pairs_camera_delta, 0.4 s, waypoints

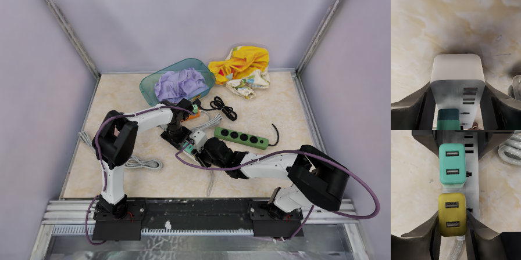R 13 112 861, -61 -13 78, 62 -69 37, 26. L -55 71 928, 2 49 87, 62 -69 37, 49. Camera 857, -3 -49 -87

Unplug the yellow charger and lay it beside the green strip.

R: position x=-21 y=-55 z=-70 rotation rx=+6.0 ry=-7.1 rz=+3.6 grip=-26 | L: position x=-4 y=+7 z=+9 rotation rx=-0.8 ry=-1.9 rz=+1.3 grip=-42
